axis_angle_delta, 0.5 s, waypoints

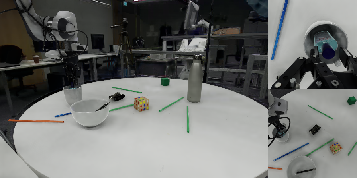R 509 218 114, -1 1 -100, 4 100 1, 45. Camera 54 -564 326, 74 61 -28, 63 -78 -2

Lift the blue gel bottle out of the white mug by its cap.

position: -0.4 -0.2 0.0; rotation: -0.65 -0.76 -0.08 0.7; gripper: 4.6
